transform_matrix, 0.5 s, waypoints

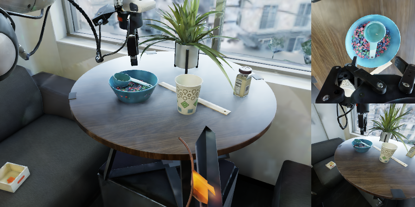R 658 90 142, 5 -4 -100, 75 66 1, 88. Camera 59 -498 488, 65 54 -53, 64 -77 0
matrix: -0.654 0.755 0.054 0.658 0.754 0.656 -0.044 0.090 -0.069 0.012 -0.998 0.142; gripper: 0.088

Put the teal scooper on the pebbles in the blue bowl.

matrix: -0.662 0.749 0.030 0.661 0.748 0.662 -0.038 0.095 -0.048 -0.003 -0.999 0.146
